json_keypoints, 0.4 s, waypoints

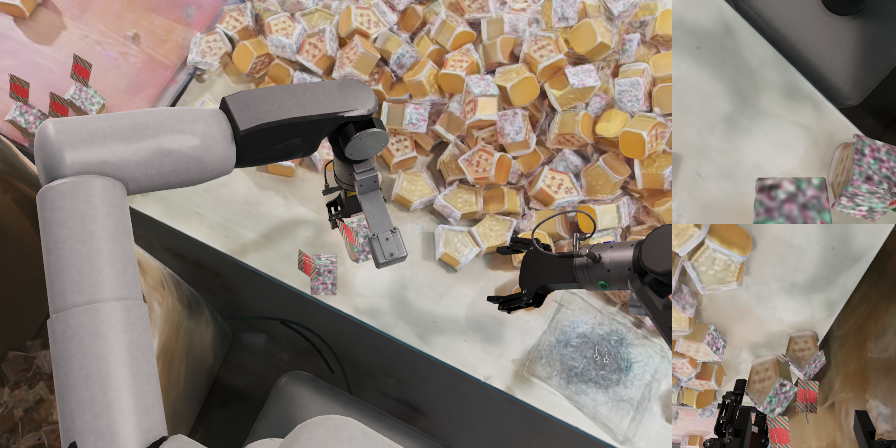R 411 -51 210, -12 57 -81, -98 -20 0, 65. L 423 180 105, -11 -10 -99, -71 70 1, 44. Camera 106 55 1101, 28 14 -95, 45 -89 0
{"right": {"points": [425.1, -119.7, 307.6, 452.3, -42.1, 210.5, 369.4, -59.4, 210.4]}, "left": {"points": [436.9, 192.2, 223.5, 400.2, 202.3, 105.3, 446.2, 157.1, 104.7]}}

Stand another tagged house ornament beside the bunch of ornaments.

{"right": {"points": [425.2, -119.8, 307.8, 452.9, -42.1, 210.7, 369.1, -59.5, 210.5]}, "left": {"points": [443.8, 239.6, 261.3, 427.9, 224.0, 143.0, 446.8, 217.7, 142.9]}}
